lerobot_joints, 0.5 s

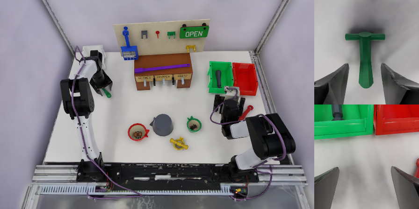R joints 8 89 16 50 25 1, 347 -322 43, 88 -29 -37, -25 -96 15, 84. L joints 4 130 104 -55 -7 -34, 447 336 21, 14 12 -98, 62 -78 -1, 50. Camera -166 14 957, 49 3 -87, 1 -100 -3
{"right_j1.pos": 8.0, "right_j2.pos": 88.9, "right_j3.pos": 16.0, "right_j4.pos": 49.8, "right_j5.pos": 24.8, "right_j6.pos": 0.7, "right_grip.pos": 100, "left_j1.pos": 3.7, "left_j2.pos": 129.9, "left_j3.pos": 104.2, "left_j4.pos": -54.8, "left_j5.pos": -6.9, "left_j6.pos": -34.2, "left_grip.pos": 59}

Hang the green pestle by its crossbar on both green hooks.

{"right_j1.pos": 8.0, "right_j2.pos": 88.9, "right_j3.pos": 16.0, "right_j4.pos": 49.8, "right_j5.pos": 24.8, "right_j6.pos": 0.7, "right_grip.pos": 100, "left_j1.pos": 3.9, "left_j2.pos": 130.4, "left_j3.pos": 103.9, "left_j4.pos": -53.4, "left_j5.pos": -6.5, "left_j6.pos": -34.1, "left_grip.pos": 58}
